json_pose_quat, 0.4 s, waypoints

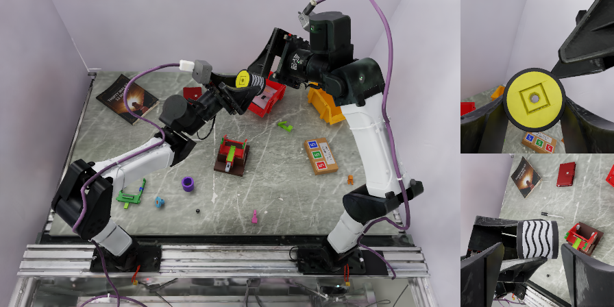R 344 -69 436, 71 54 -44, 26 -79 -55, 71. L 348 -37 392, 55 -73 41, -83 -47 29, 55. Camera -200 28 953, 52 -3 -85, 0 -100 3
{"right": {"position": [0.344, -0.069, 0.436], "rotation": [0.323, -0.850, 0.006, -0.416], "gripper": 0.071}, "left": {"position": [0.348, -0.037, 0.392], "rotation": [0.488, 0.520, -0.160, 0.682], "gripper": 0.055}}

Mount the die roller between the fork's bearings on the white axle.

{"right": {"position": [0.354, -0.057, 0.424], "rotation": [0.321, -0.851, 0.004, -0.415]}, "left": {"position": [0.348, -0.037, 0.390], "rotation": [0.488, 0.522, -0.160, 0.681], "gripper": 0.015}}
